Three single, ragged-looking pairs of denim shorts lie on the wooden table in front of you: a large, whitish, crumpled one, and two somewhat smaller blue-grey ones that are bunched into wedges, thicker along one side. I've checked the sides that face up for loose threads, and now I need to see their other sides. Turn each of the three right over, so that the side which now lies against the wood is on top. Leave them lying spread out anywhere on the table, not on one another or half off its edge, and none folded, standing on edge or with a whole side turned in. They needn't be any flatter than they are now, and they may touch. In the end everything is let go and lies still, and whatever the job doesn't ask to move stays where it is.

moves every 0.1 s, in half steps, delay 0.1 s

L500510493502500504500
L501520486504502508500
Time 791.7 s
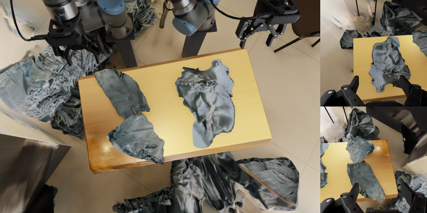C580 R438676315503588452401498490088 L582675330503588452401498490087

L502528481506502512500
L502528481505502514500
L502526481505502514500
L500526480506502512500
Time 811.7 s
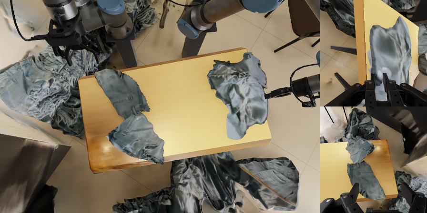C580 R438676315503588452401498490088 L626750305430571487430429487021

L513502503
L510502503
L510502503
L509502502
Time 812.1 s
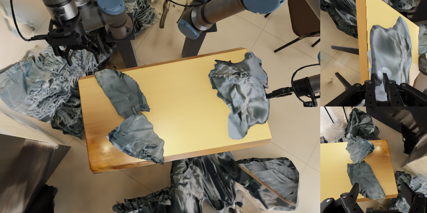C580 R438676315503588452401498490088 L628750305430571487430429487021

L510502503
L509500502
L508500503
L506500502
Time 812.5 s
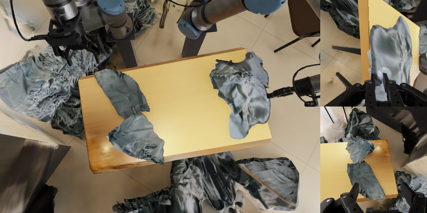C580 R438676315503588452401498490088 L629750305430571487430429487021

L506502502
L506502502
L506502502
L507500500
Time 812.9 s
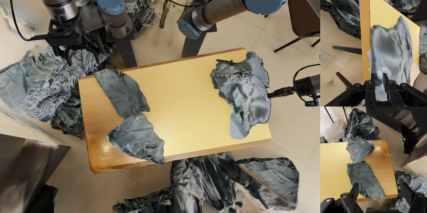C580 R438676315503588452401498490088 L630751306430571487430429487021

L507500500
L507500500
L506502502
L506502502
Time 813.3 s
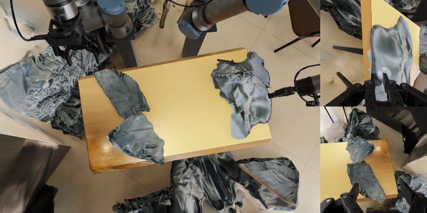C580 R438676315503588452401498490088 L631751306430571487430429487021

L506502502
L504500501
hold
hold
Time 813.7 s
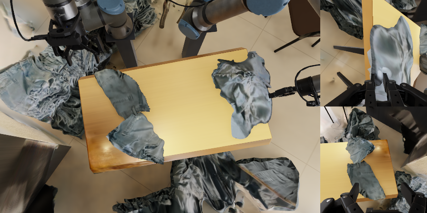C580 R438676315503588452401498490088 L632751306430571487430429487021

hold
L502502501500500500519
L500504500500500500519
L500504500497500510536
L500502500497502520529
